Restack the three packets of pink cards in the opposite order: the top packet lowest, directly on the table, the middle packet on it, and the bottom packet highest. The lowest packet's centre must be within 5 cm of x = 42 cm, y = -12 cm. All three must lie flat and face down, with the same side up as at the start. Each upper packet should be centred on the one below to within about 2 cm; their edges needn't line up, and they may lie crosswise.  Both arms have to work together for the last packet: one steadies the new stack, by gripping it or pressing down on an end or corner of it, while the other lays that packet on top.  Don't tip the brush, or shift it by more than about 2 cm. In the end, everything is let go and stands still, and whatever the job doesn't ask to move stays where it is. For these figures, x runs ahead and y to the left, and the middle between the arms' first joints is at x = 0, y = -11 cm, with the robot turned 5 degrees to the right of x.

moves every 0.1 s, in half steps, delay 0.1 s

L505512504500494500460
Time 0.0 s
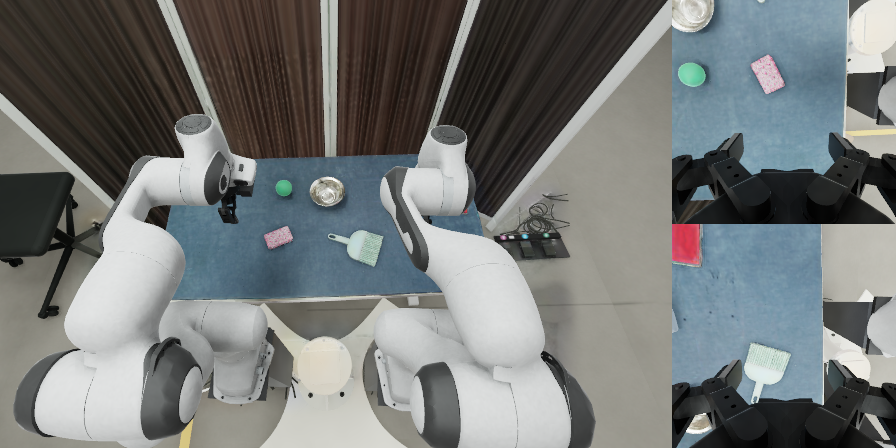C561 R556707371502600498498498400085e550622253 L429704379500600503497503400085e425622258

L509526508500488500460
L518554513497484500460
L527580518497480500464
L533596520496480499478
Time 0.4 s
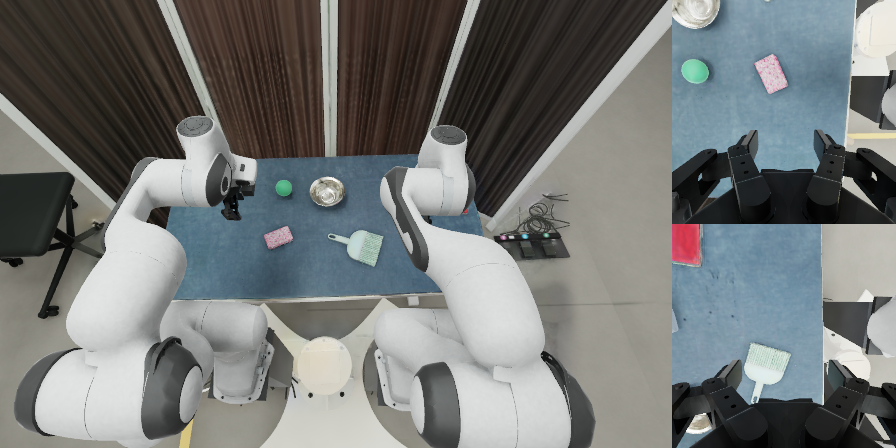C561 R556707371502600498498498400085e550622253 L430707380499600505503505400045e426621260

L537606524493480499490
L537608524493480499500
L537608527493478499500
L528580519494484498500
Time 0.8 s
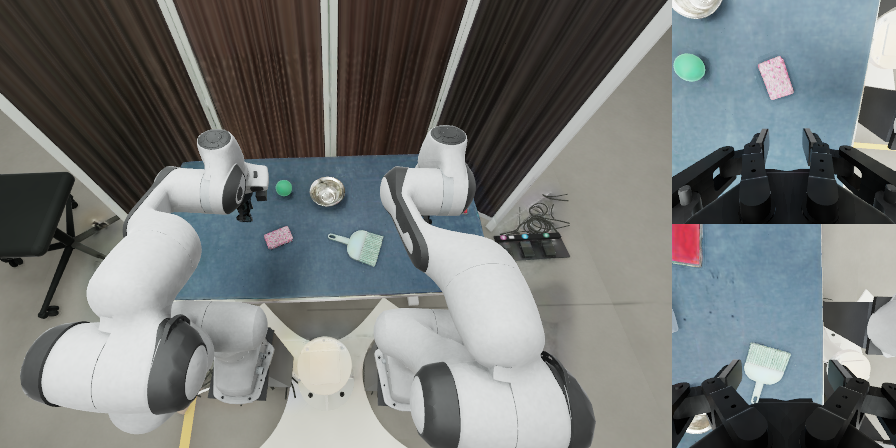C561 R556707371502600498498498400085e550622253 L434719383498600505511505401035e427618267

L528580519493484496500
L528582519495482496500
L531594522495480496500
L527578515494484498500
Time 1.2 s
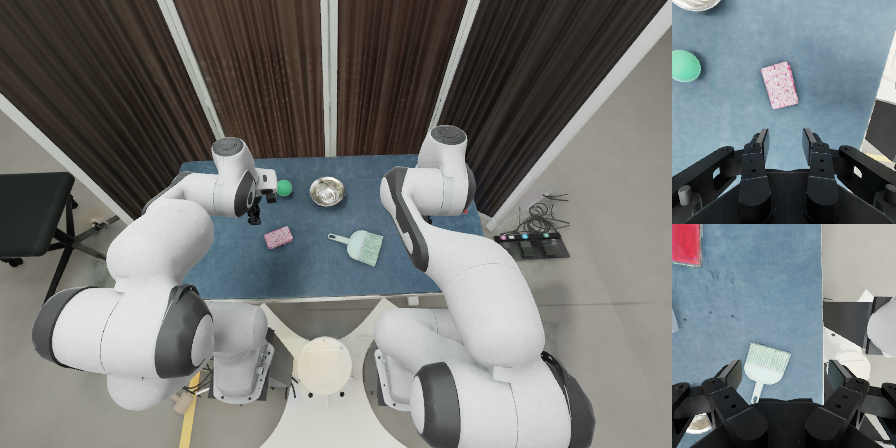C561 R556707371502600498498498400085e550622253 L438730387499600504518504402035e428615278

L526584512494484498500
L527588515494482498500
L528598519496480499500
L521580513494484498500
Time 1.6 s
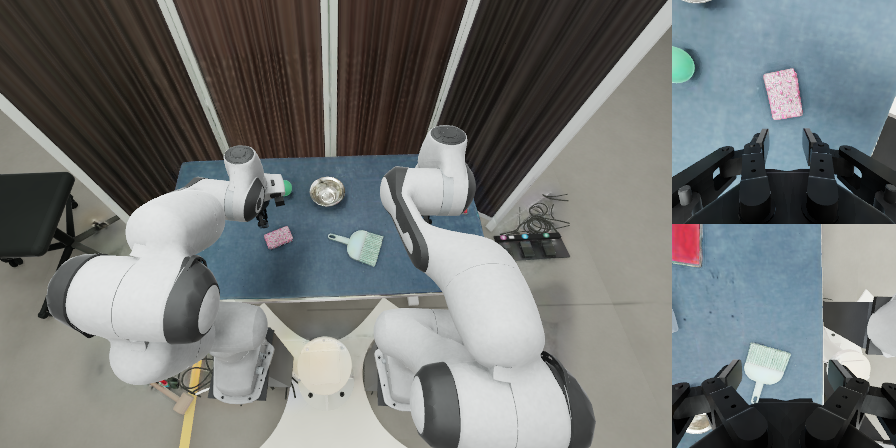C561 R556707371502600498498498400085e550622253 L442741390499600504527504404035e430614291

L518588510494484498500
L514590512494482498500
L512592513496482499500
L509580511496484499500
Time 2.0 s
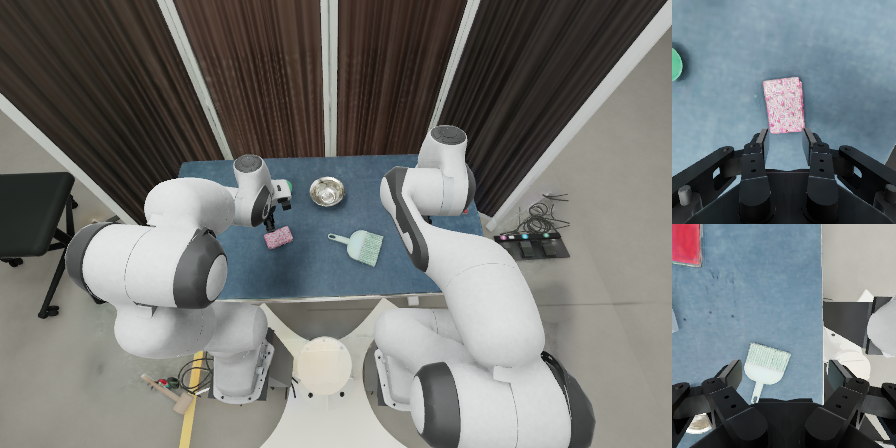C561 R556707371502600498498498400085e550622253 L444751391499600503533503406035e430614301

L508574509494488500500
L503564508496490502500
L501556511496492502500
L499550510497494500500
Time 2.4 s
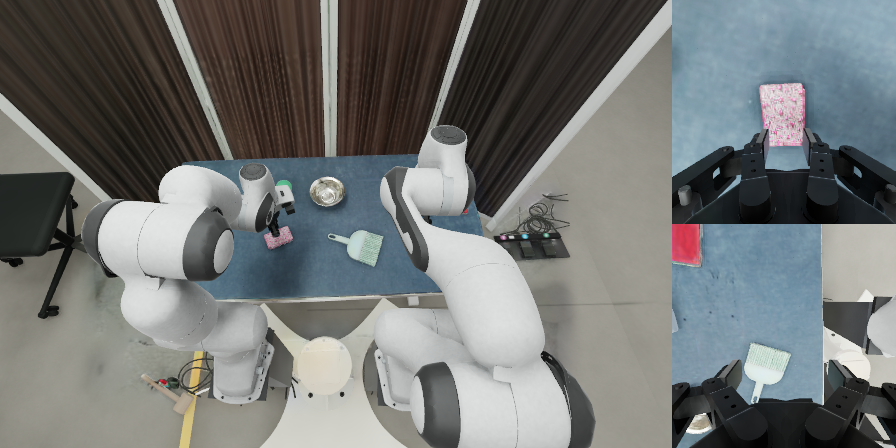C561 R556707371502600498498498400085e550622253 L446760391500600501539501408035e431615311

L499544510
L498540509499496502500
L499532507
L499530507
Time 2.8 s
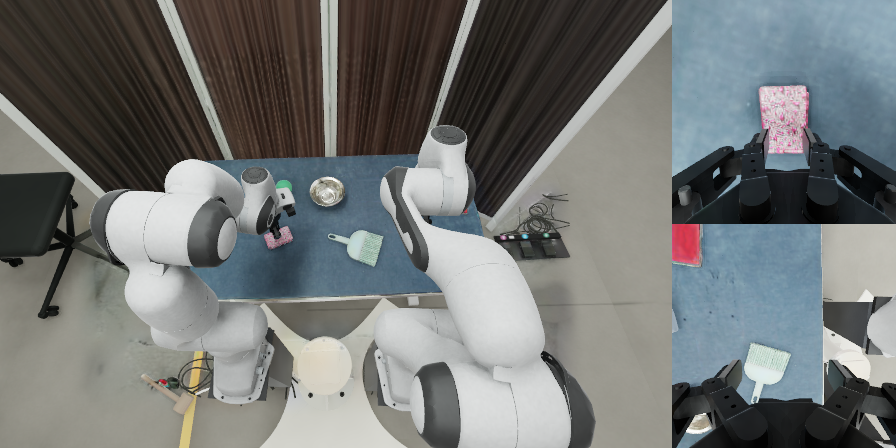C561 R556707371502600498498498400085e550622253 L446765391500600501541501409035e431616317

L499530507
L499532507
L498532506
L498528506
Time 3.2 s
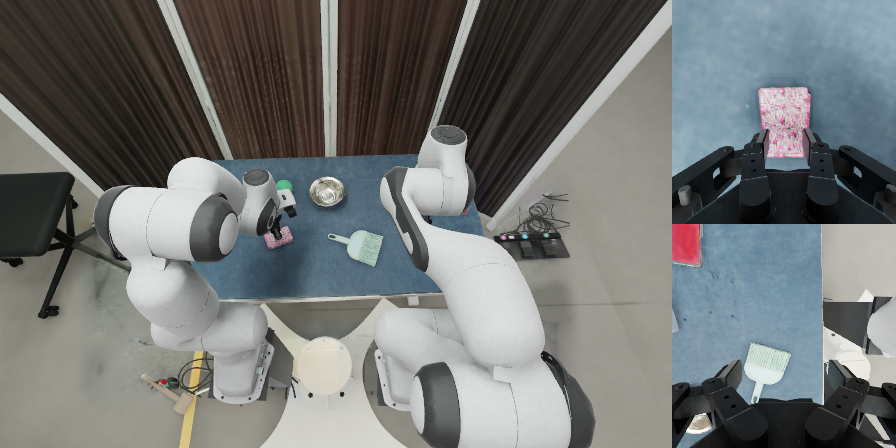C561 R556707371502600498498498400085e550622253 L446767391500600502541502409035e431617319

L496524505
L495518506
L495516506
L495516506
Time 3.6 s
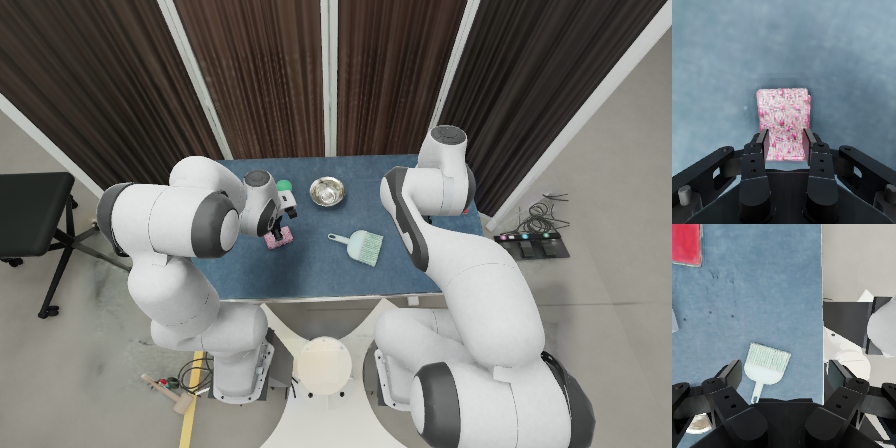C561 R556707371502600498498498400085e550622253 L447768391500600501541501409035e431618321

L495516506
L496514505
L499512504
L502508501
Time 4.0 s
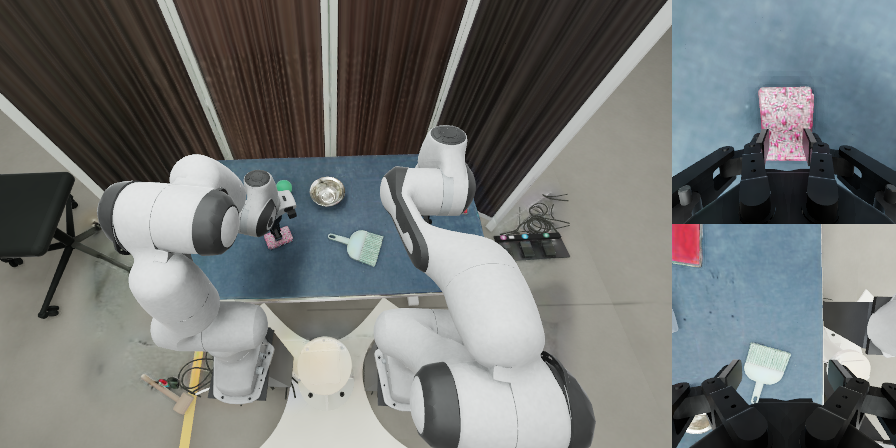C561 R556707371502600498498498400085e550622253 L446769392499600501541501409035e431618322

hold
hold
L501494498
L501494498
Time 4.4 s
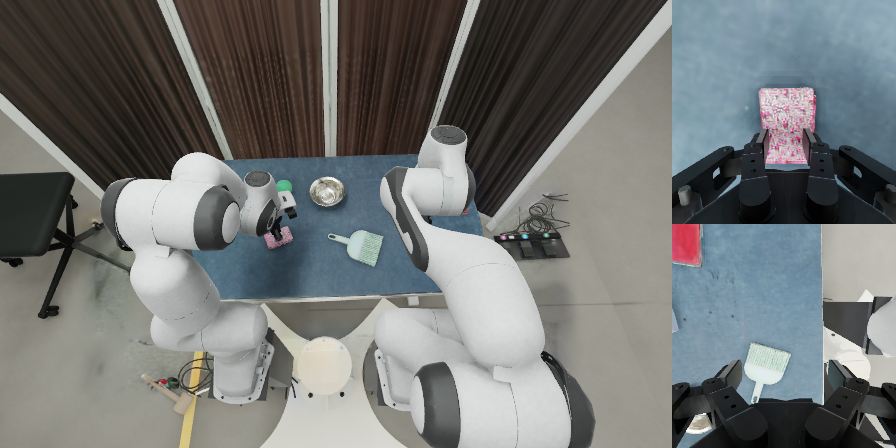C561 R556707371502600498498498400085e550622253 L446771392499600500541501409035e431619324

L501494498
L498494499
L498494499
L498494499
L498494499
L498494499
L498494499
L498494499
L500496497
L498498496
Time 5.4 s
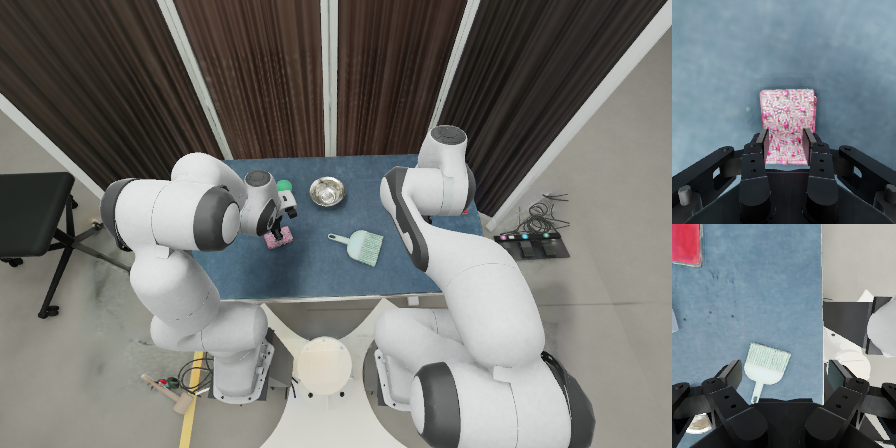C561 R556707371502600498498498400085e550622253 L446770393500600501541501409035e431619324

L500500494
L498500493
L498500493
L500504494497498500500
L502508494
L507514498499494502500
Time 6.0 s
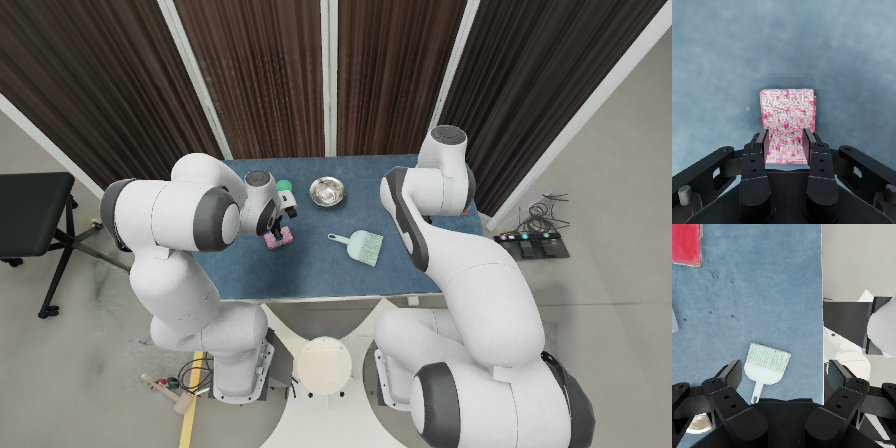C561 R556707371502600498498498400085e550622253 L446770392499600501541501409035e431619324

L510520501500494500500
L510520501
L510524501
L510526504
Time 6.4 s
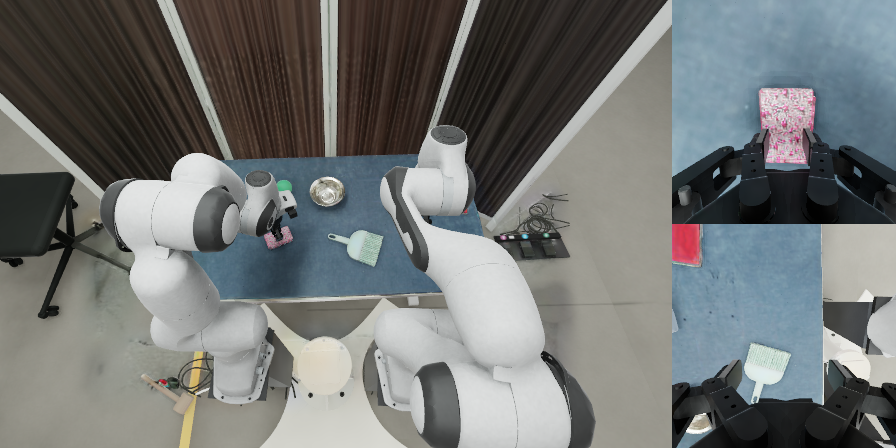C561 R556707371502600498498498400085e550622253 L446770392499600500544501410035e431619324

L510530504
L510532506
L510532506
L510532506
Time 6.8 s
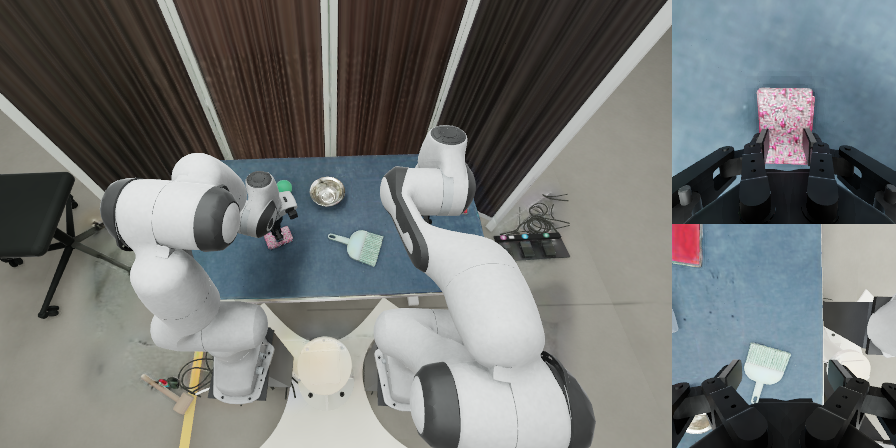C561 R556707371502600498498498400085e550622253 L446771391499600500544501410035e431619325

L509532508
L509530508
L508530509
L508530509
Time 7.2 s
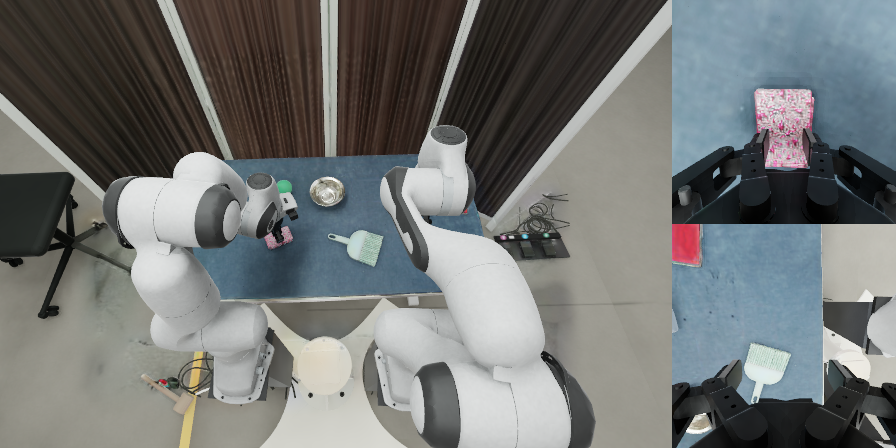C561 R556707371502600498498498400085e550622253 L447773391499600500544501410035e431619326

L506528508
L505526510
L505524510
L505522510
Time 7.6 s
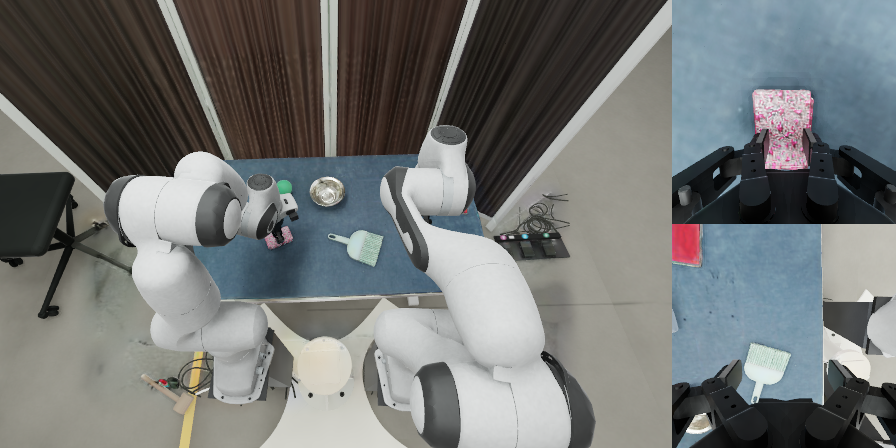C561 R556707371502600498498498400085e550622253 L447773391499600500544500410035e431620327

L506522511
L505520510
L505516510
L505516510
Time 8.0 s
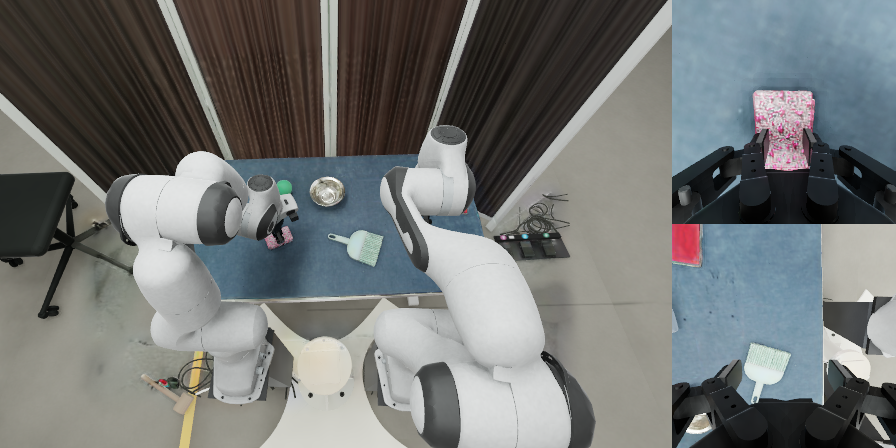C561 R556707371502600498498498400085e550622253 L447774391499600501544501410035e431620327

L505516510
L505516510
L502506504
L500496500
L500496503498498499540
L502496504498498499540
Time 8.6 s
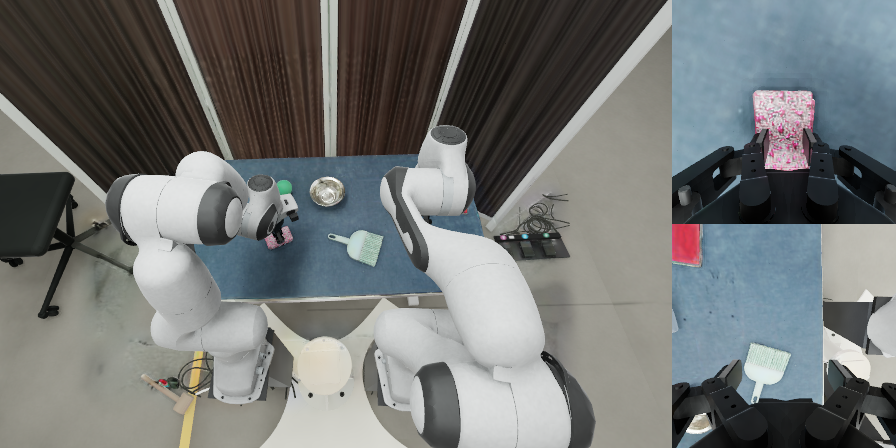C561 R556707371502600498498498400085e550622253 L447774391499600501544501410035e431620328

L505500507498498499540
L506504508498498499539
L506508508498498499527
L505510507498500499516
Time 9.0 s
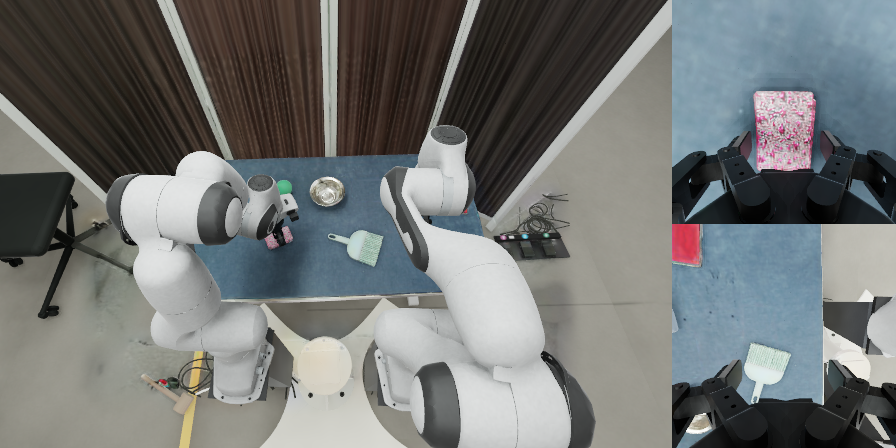C561 R556707371502600498498498400085e550622253 L447774392499600501544501410081e431620328

L505512507
L505510507
L503508508
L503504508
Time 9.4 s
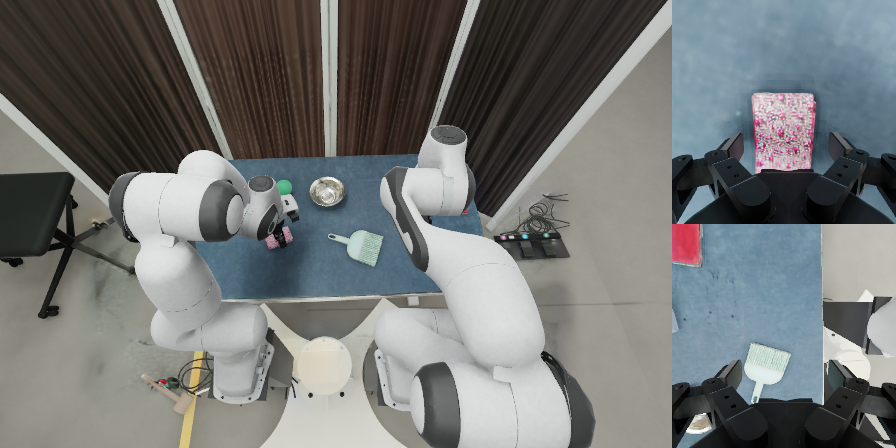C561 R556707371502600498498498400085e550622253 L447776391499600500544500410085e431621330

L502502507
L502500507
L502498507
L502498507
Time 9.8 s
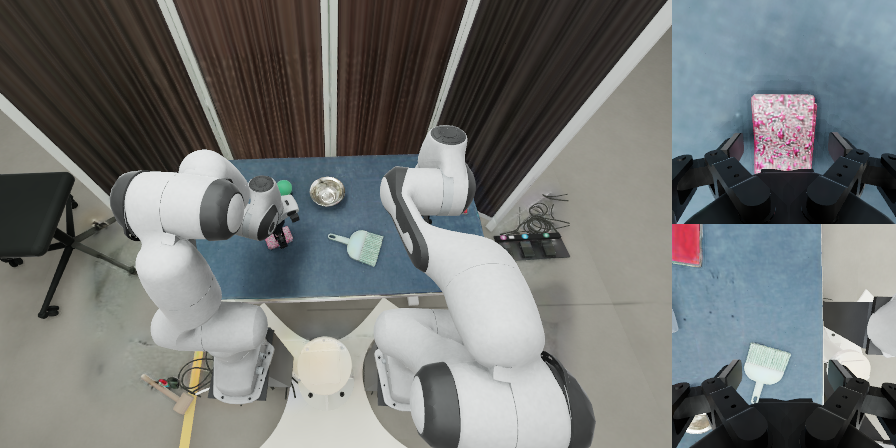C561 R556707371502600498498498400085e550622253 L447776392499600500544500410085e431621330

L500498506
L499500502
hold
hold
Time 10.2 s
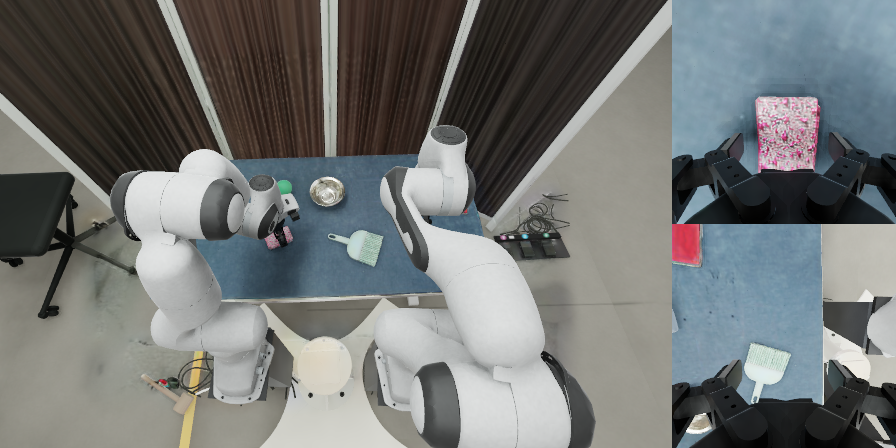C561 R556707371502600498498498400085e550622253 L447776393500600500544500410085e431621330

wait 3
L501500498500500500460
L501500498500500500460
L500500500500500500460
L500500500500500500470
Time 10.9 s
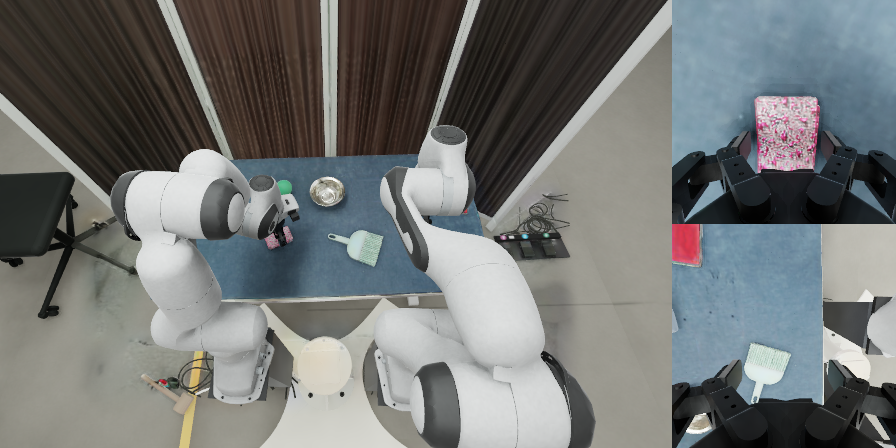C561 R556707371502600498498498400085e550622253 L448776393499600500544501410065e431621331

L498500499500500500481
L498500499500500500481
L498500499500500500481
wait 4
L501492498
L503484500500498500490
L527478505500494500490
L552474511500490500490
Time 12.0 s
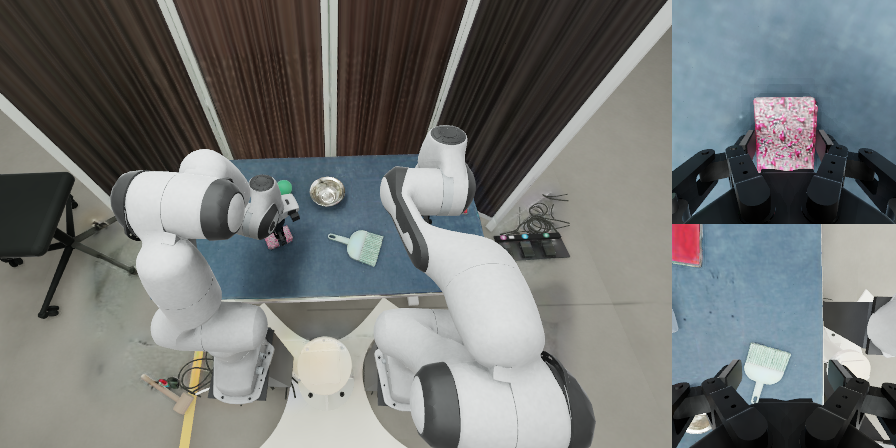C561 R556707371502600498498498400085e550622253 L448776393499600500544500410059e432621330

L578474514500484500490
L593476518500482500490
L601480518500480500490
L599486520500480500490
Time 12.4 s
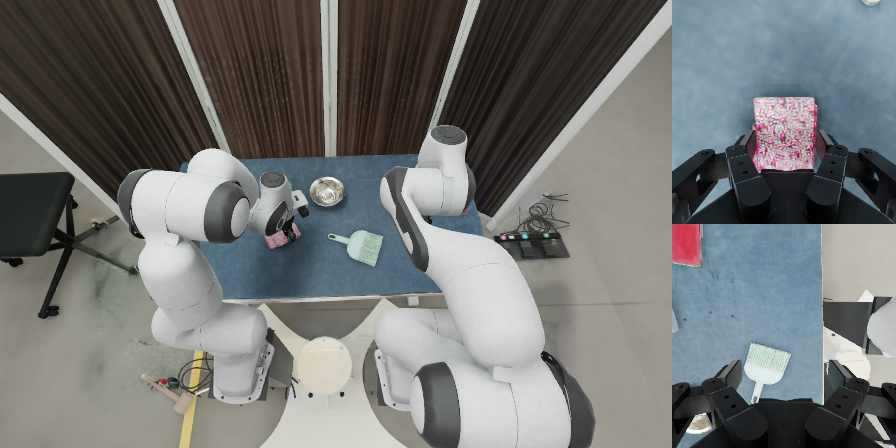C561 R556707371502600498498498400085e550622253 L459774395499600501550501413059e435622330

L598494521498480499490
L591502521498482499490
L568506516498484499490
L559510514498486499490
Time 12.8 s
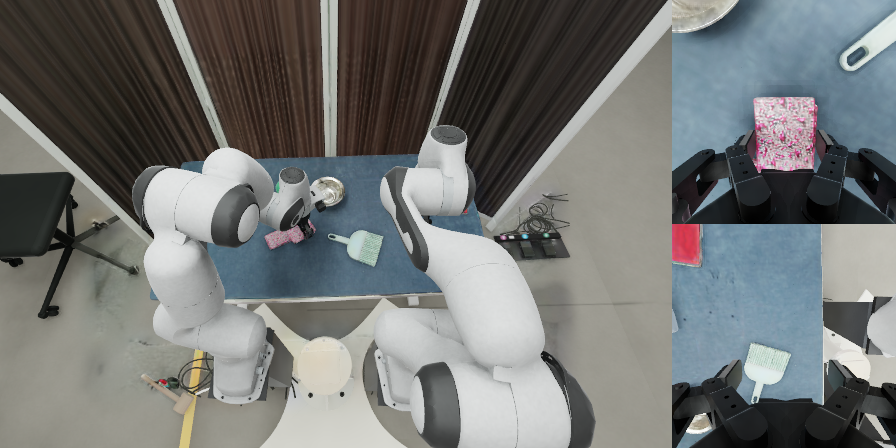C561 R556707371502600498498498400085e550622253 L472773397499600501557501418059e439623331

L549512514497486500490
L545510512497488500490
L539508513499490502490
L531510511500490500490
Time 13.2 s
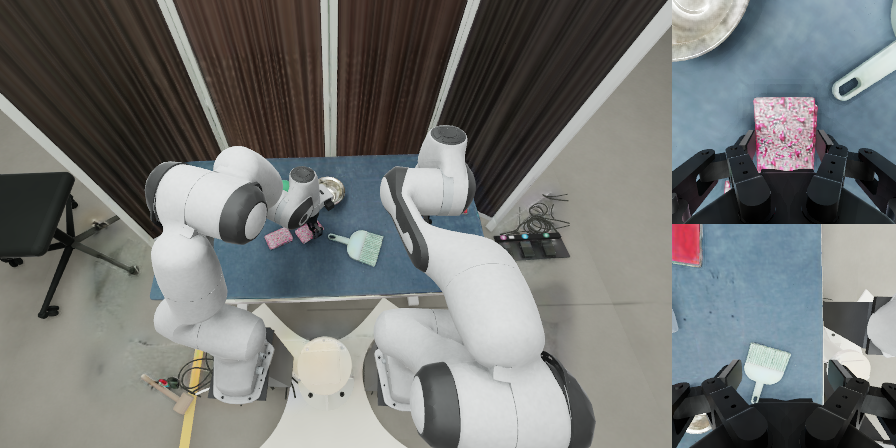C561 R556707371502600498498498400085e550622253 L477775398499600500561500421059e442625334

L522512508500492500490
L515514507500492500490
L512516508502492501490
L511512509503494500490
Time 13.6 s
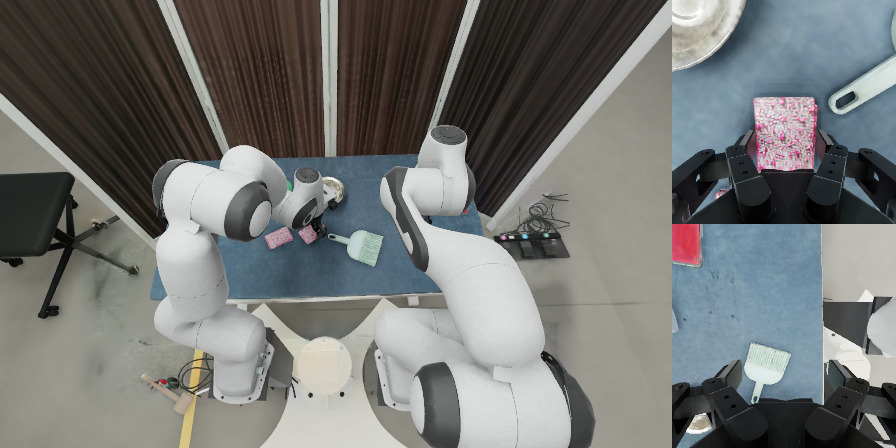C561 R556707371502600498498498400085e550622253 L479777399499600499564500423059e443626337

L512512510
L512510510
L511506509
L511504509
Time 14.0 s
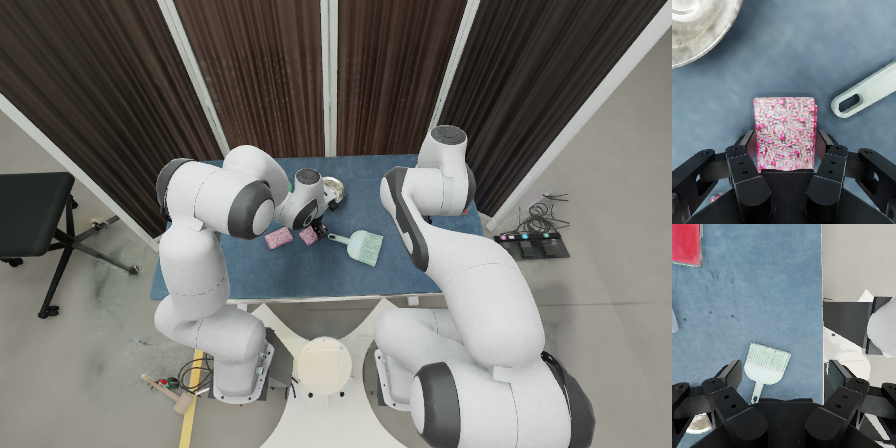C561 R556707371502600498498498400085e550622253 L479779399499600499564500423059e444627338

L511504509
L511504509
L511504509
L509504508
L509504508
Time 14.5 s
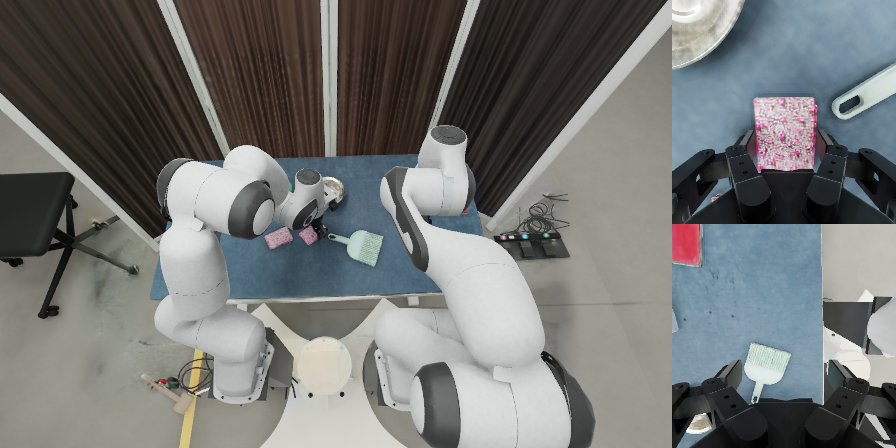C561 R556707371502600498498498400085e550622253 L480779399499600499565500424059e444627338

L509504508
L506504505
L506504505
L506504502
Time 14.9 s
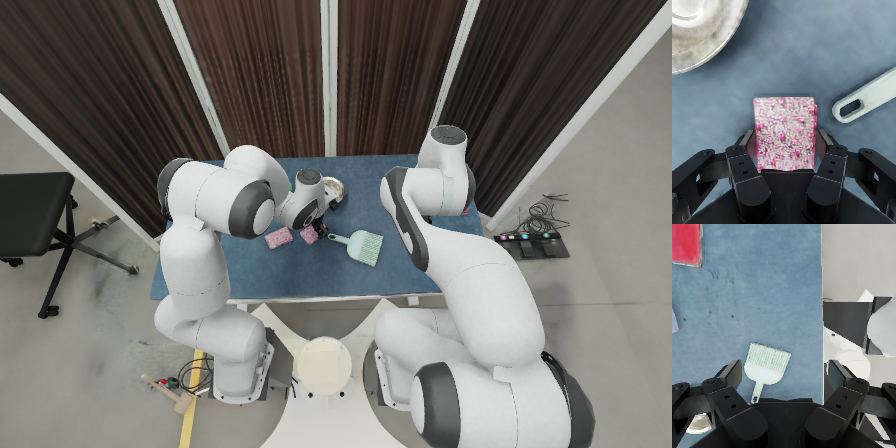C561 R556707371502600498498498400085e550622253 L480779400499600500565501424059e444628338

L506504502
L502504501
L500504500
L500504500500500500514
L500504500500500500508
L500504500500500500508
hold
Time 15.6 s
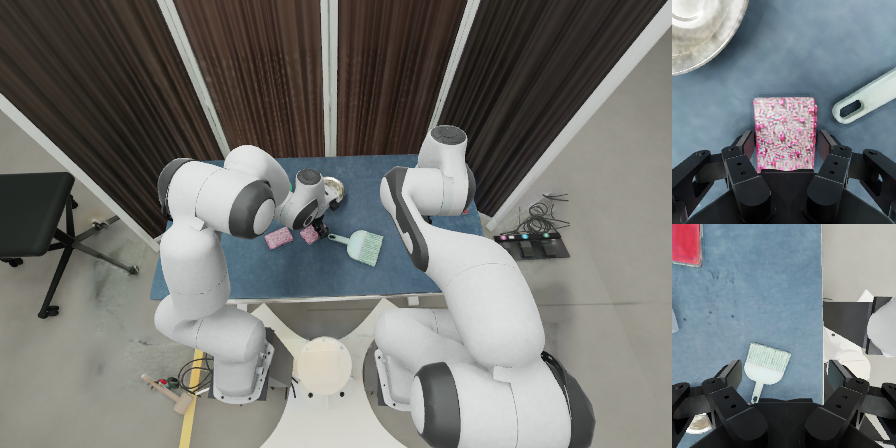C561 R556707371502600498498498400085e550622253 L480779400499600500565501424067e444628338

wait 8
L495484496
L495472493
L487462491500502500500
L478452489500508500500
L448452484499512502500
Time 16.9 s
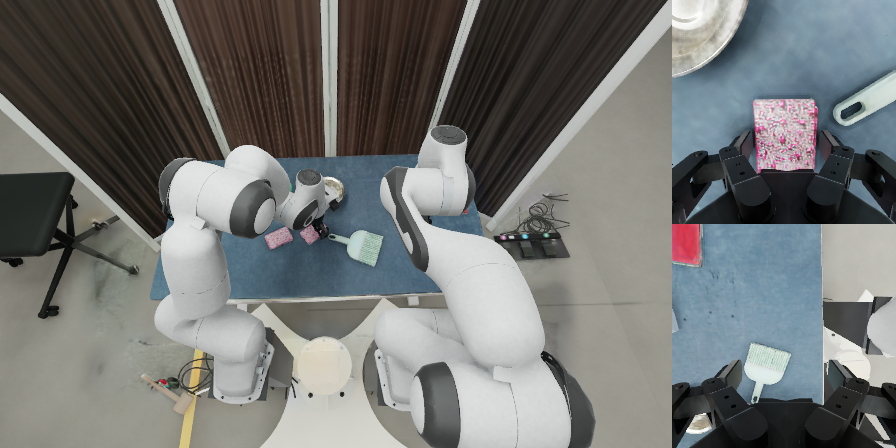C561 R556707371502600498498498400085e550622253 L481779400500600501564501423067e444627338

L417456473499516502500
L408460468497516500500
L397466460497516500518
L394470458498518499518
